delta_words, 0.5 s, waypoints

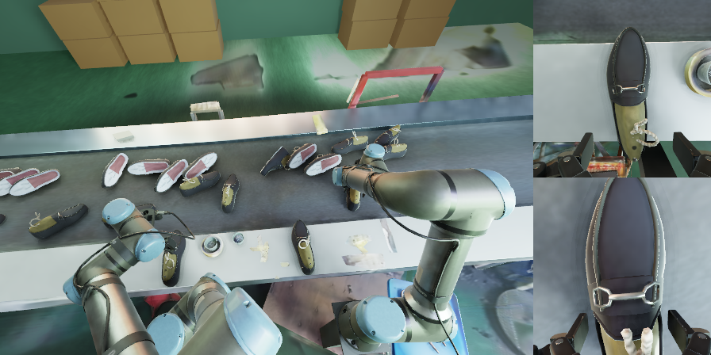R 427 983 672, 0 100 0, 94 0 -35, 88. L -428 838 313, 0 100 0, 100 0 8, 87. Camera 978, -2 78 63, 100 3 0

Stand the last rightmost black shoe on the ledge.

R up 3 near 2 tipaway 0 close 56 L right 0 tipaway 0
